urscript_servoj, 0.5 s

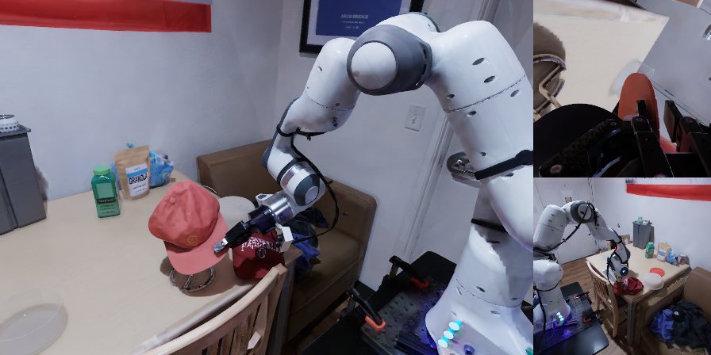R joints 29 39 -20 -126 106 107 -102, 507 284 166, 14 91 -39, -48 41 78, 22. Camera -54 625 691, 68 -59 -43, -63 -77 7
servoj([0.5131, 0.6780, -0.3511, -2.1943, 1.8567, 1.8603, -1.7762])
rq_move(192)

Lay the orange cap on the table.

servoj([0.5244, 0.6781, -0.3511, -2.1932, 1.8607, 1.8819, -1.7762])
rq_move(255)
